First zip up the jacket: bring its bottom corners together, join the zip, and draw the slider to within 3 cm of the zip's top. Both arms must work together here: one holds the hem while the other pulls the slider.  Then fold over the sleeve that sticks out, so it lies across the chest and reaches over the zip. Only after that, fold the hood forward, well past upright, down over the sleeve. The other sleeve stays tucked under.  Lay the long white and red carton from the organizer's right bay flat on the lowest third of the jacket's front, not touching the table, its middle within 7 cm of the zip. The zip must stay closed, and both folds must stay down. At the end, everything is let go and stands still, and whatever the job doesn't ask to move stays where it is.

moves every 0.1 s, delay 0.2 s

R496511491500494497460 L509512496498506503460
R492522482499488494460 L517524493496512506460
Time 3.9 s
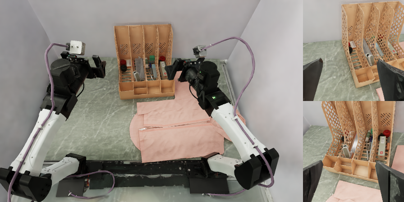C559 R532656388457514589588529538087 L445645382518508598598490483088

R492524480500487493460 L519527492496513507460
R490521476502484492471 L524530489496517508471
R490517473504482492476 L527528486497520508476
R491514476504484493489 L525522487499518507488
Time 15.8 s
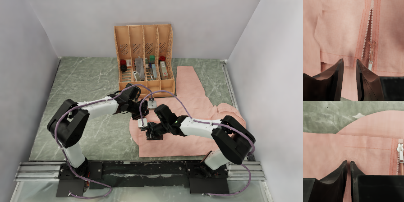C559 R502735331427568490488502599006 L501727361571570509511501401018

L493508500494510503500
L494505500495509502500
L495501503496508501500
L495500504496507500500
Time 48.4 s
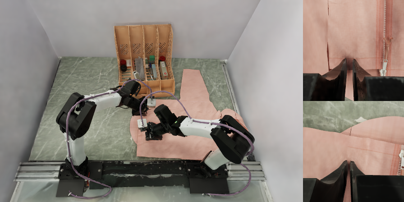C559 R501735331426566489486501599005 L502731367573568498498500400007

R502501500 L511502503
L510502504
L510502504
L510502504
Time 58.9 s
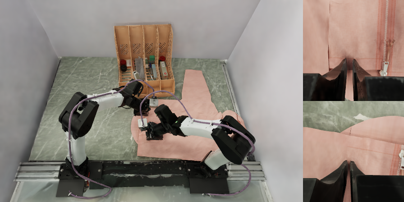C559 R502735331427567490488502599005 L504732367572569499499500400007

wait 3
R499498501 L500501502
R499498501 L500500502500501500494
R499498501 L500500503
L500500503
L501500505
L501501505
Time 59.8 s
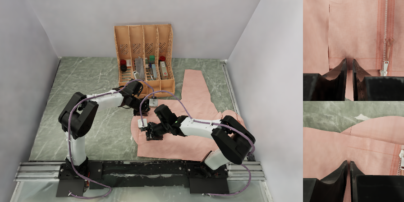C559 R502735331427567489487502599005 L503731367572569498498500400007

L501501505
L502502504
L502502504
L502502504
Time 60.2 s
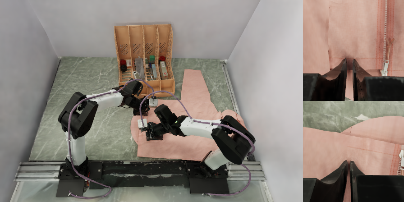C559 R502735331427567489487502599005 L503731367572570498497500400007

L502502504
L502502504
L502502503
L501502502
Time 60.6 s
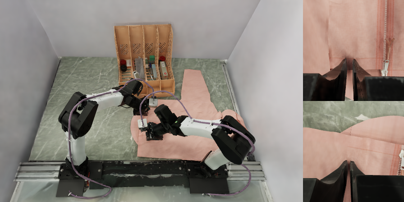C559 R502735331427567489487502599005 L503731367572570497497500400007

L501502502
L501501502
L501501502
L501501502
L501500502
L501500502
L501500502
L501500502
L501500502
L501500502
L501499502
L501499502
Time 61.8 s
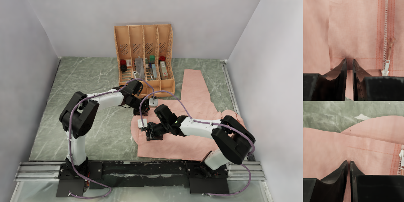C559 R502735331427567489487502599005 L503732367572570497497499400007

L501499502
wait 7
L500500500
L500501500
L498501500
L497501500
L496501500
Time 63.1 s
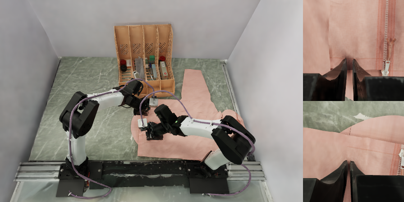C559 R502735331427568490488502599005 L503732368572570498498499400007

L495501500
L494501500
L495501500
L495501499
L495501500
L495501499
L495501499
L495501499
L495501499
L496501499
L496501499
L497501499
L497501498
L497501498
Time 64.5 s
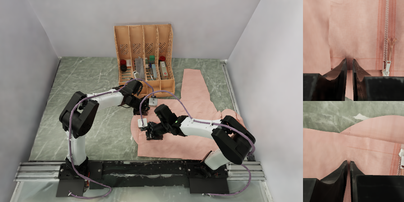C559 R502735331427567490488502599005 L503732368572569498498499400007

L497501498
L497500498
L497500498
L498500498
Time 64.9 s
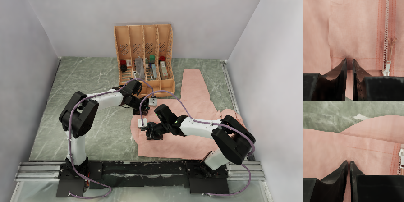C559 R502735331427567490488502599005 L503732368572569498498499400007

L498500498
L498500497
L499500497
L500500496500499501494
L501500495
L500500495
L500500496
L499500496
L498500496
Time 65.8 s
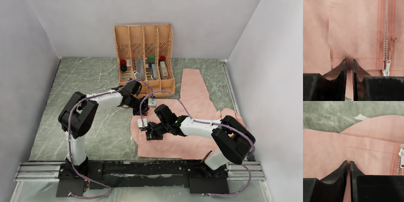C559 R502735331427567489488502599005 L503732368573569498498500400007

L498500496
L498501496
L499501497
L499501497
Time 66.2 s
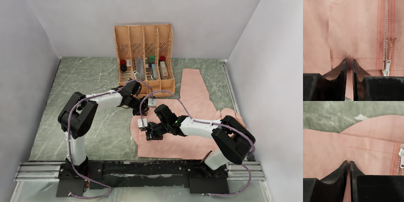C559 R502735331427567489487502599005 L502732367573569499498500400007

L499501497
L499501497
L499501497
L499501497
L499501497
L499500498
L500500498499498501494
L501500497
L501500497499497501494
L503500497499497500494
L504501496499497500494
L505501496499497500494
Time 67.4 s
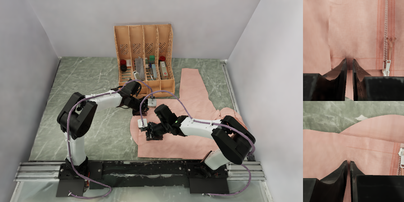C559 R502734330426567489487502599005 L502732367572569500499500400007

L505501496
R500500502 L505500497
R499500502 L505500497
R499500502 L505500497
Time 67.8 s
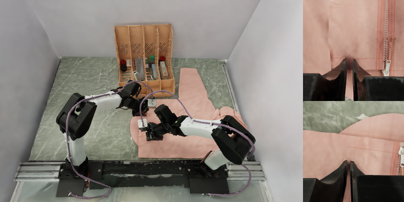C559 R502735330427567488487503599005 L501732367572570501501500400007

R499500503 L506500497
R499500502 L505500498
R499500502 L504499499
R499500502 L504499499
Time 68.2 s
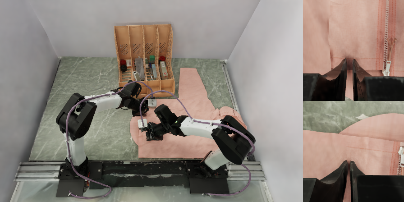C559 R502735330427567488487503599005 L501732367571570502503500400007

R499500502 L503499499
L503499499
L503499499
L503499499
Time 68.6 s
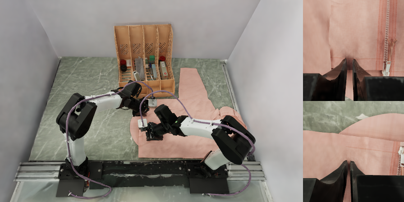C559 R502735330427567488487503599005 L502732367571570503503500400007

L503499499
L502499499
L502500499
L502500499
L502500499
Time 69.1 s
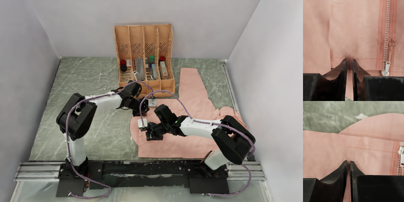C559 R502735330427567489488503599005 L502732367571570503504500400007

L502500498
L502500498
L502500498
L502500499
L502500499
L502500499
L502500499
hold
L504499499
L507499500
L507498500
L507497499
L506496498
L505496498499500499514
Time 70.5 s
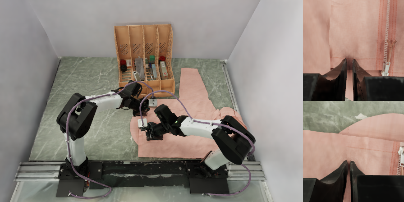C559 R502735331427567490488503599005 L502732367571570503504500400007

L505496498499500499506
L504496499
L503497499
L503496501
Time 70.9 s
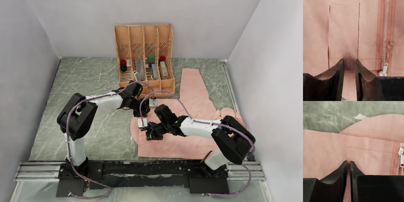C559 R502735331427567490488502599005 L503732366571570503503500400014

L503496501
L503496501
L503496500500501499500
L502496500
L502496499
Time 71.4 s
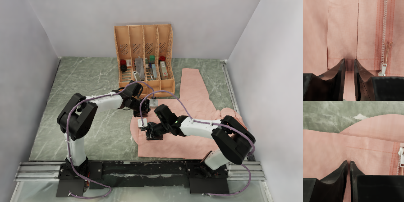C559 R502735331427567490488502599005 L503732366571570502504499400012

L502496499501503499500
L502497499
L501497499
L501497499
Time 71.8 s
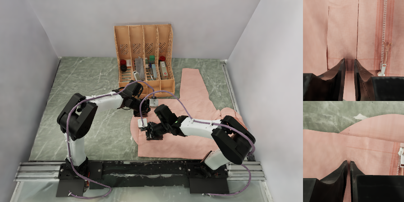C559 R502735331427567490488502599005 L503731366571570502504499400012

L501498498
L501498499
L501498499
L501498499
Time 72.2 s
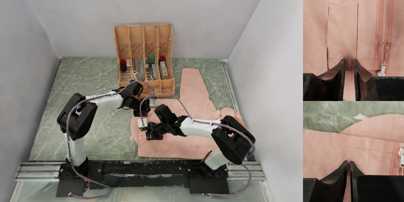C559 R502735331427567490488502599005 L503731366571570502503500400012

L501498499
L501498499
hold
hold
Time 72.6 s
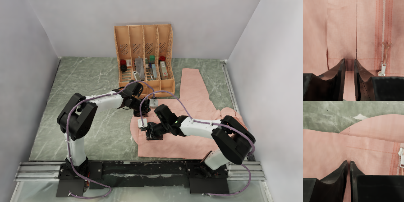C559 R502735331427567490488502599005 L503731366571570501501501400012

L500499499499500500488
L500499499499499500488
L500500498499499500493
L500500499499499500494
L500500499499499500494
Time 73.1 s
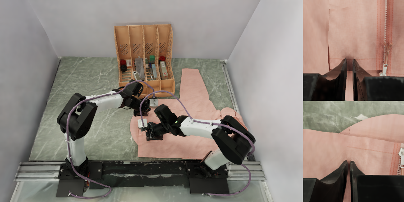C559 R502735331427567489487502599005 L504731366572570501501501400007

L497500499
L495500498
L492500498
L490500498
L490500498
L490500497
L491500497
L491500497
L491501497
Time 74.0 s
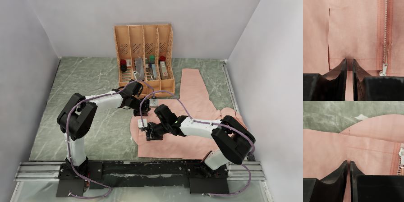C559 R502735331427567489487502599005 L503731366572570501501500400007

L491501497
L493501497
L496500498
L499500498
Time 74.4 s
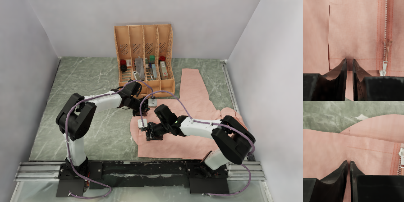C559 R502735330427567489487502599005 L502731366572569501502500400007

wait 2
R500499501 L502500502500502501494
L503500505
L504500506
L507500506
L510502505
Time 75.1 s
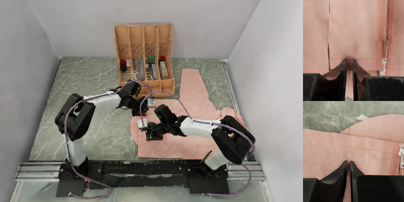C559 R502735330427567489487502599005 L501730366572570501502500400007

L511503505
L511505505
L510507505
L509507505
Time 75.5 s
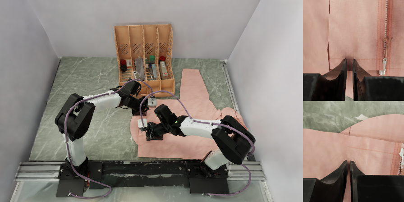C559 R502735330427567489487502599005 L501729366572570501501500400007

L509508504
L509507504
L508507504
L508507504
L507507504
L503506504
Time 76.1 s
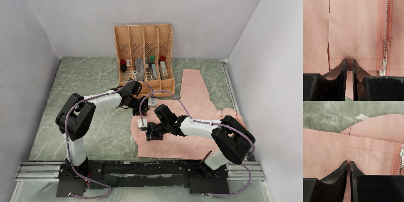C559 R502735330427567489488503599005 L503730366572569500501500400007

L500504503
L499501503
L499500503
L499500503
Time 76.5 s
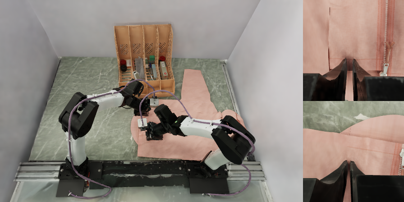C559 R502735331427568489489503599005 L504731367572570499499499400007

L499500503
L499500503
L499500503
L499500503
L499500502
L499500502
L499500502
L499500502
L499500502
L499500502
L499500502
L499500502
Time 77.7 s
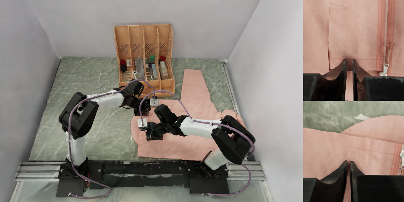C559 R502735331427568489488503599005 L504731367572570499500499400007

L499500502
hold
L498500502
L496500502
L494500502
L493500502
L494500501
L495500500
L495500500
L495500500
L495500500
L496500499
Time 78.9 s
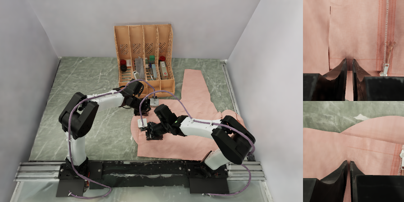C559 R502735331427567490487502599005 L504731367571570500500499400007

R501500498 L497500498
R501500498 L498500498
R501500498 L499499497
R501500498 L499499497
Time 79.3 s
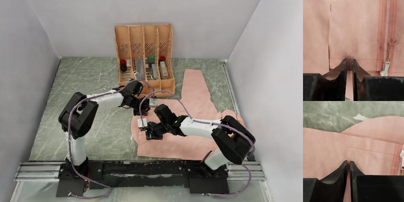C559 R502735331427568490488501599005 L503732367571570500500500400007

R501500498 L499499497
R501500498 L499499498
L500499498
hold
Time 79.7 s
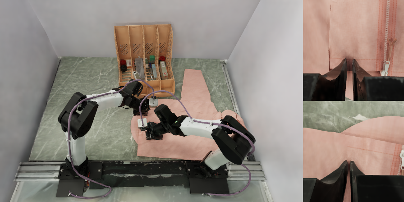C559 R502735331427567490488501599005 L503732367571570500500500400007

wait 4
L498500499
L496500499
L495500499
L493499500
L494500501
L495501501
L496502501
